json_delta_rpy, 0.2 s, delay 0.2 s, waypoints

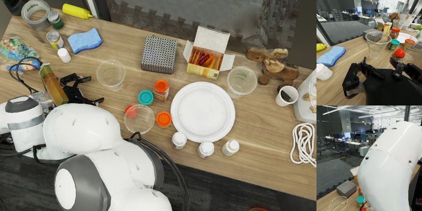R 572 361 52, 65 -63 -43, -69 -73 3, 81. Camera 259 62 1082, 28 8 -96, 26 -97 0

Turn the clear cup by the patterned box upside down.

{"arm": {"position": {"x": 3.2, "y": -1.1, "z": -9.3}, "rotation": {"roll": 0.2, "pitch": -1.7, "yaw": -0.5}}}
